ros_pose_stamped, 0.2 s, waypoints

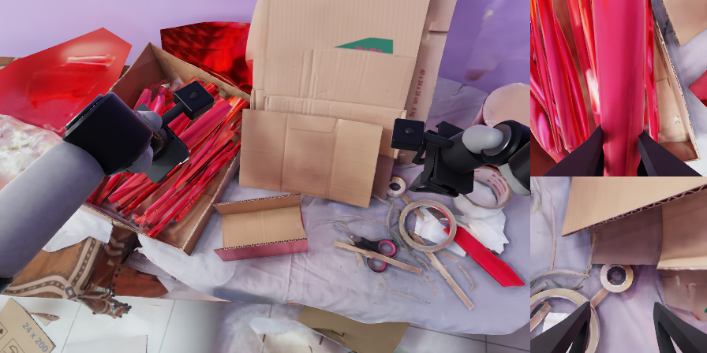R 556 -175 64, 9 39 -92, 98 -18 1, 51. L 538 236 150, 31 4 -95, -65 -72 -24, 20. Camera 260 3 664, 42 13 -90, 8 -99 -10
right_pose: {position: {x: 0.5564, y: -0.1750, z: 0.0636}, orientation: {x: -0.752, y: -0.626, z: -0.162, w: 0.125}}
right_gripper: {position: 0.0505}
left_pose: {position: {x: 0.5376, y: 0.2365, z: 0.1498}, orientation: {x: -0.917, y: 0.368, z: -0.137, w: 0.074}}
left_gripper: {position: 0.0203}

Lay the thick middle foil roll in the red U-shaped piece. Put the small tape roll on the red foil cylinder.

right_pose: {position: {x: 0.5535, y: -0.1727, z: 0.0552}, orientation: {x: -0.749, y: -0.631, z: -0.158, w: 0.128}}
right_gripper: {position: 0.0523}
left_pose: {position: {x: 0.5376, y: 0.2366, z: 0.1499}, orientation: {x: -0.917, y: 0.368, z: -0.137, w: 0.074}}
left_gripper: {position: 0.0148}
